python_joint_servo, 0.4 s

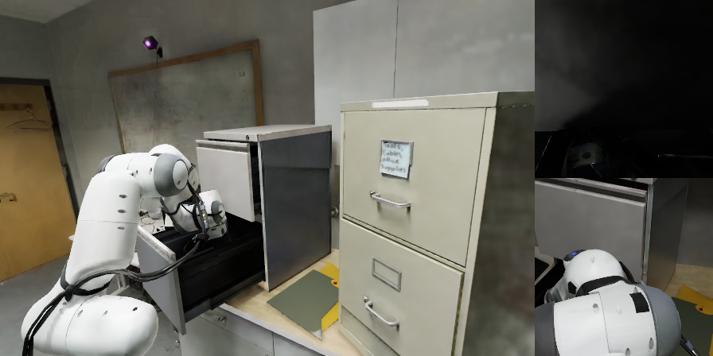R joints 21 27 -1 -110 -16 131 137, 578 173 122, 0 -23 -97, 96 -26 6, 83. Camera -184 -539 760, 81 53 -24, 54 -84 -5
arm.servo_j([0.372, 0.477, -0.013, -1.923, -0.283, 2.288, 2.392])
arm.gripper.move(0.083)

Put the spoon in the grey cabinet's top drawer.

arm.servo_j([0.387, 0.557, -0.058, -1.863, -0.363, 2.225, 2.439])
